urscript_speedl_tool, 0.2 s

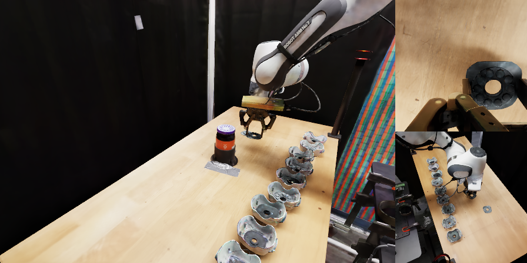R 233 373 703, -1 100 0, -95 -1 32, 55. Camera 442, 0 46 89, 100 0 0

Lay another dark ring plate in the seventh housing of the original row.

speedl(in_tool([0.275, -0.069, -0.025, -0.01, 0.00, -0.80]), a=5)
rq_move(140)
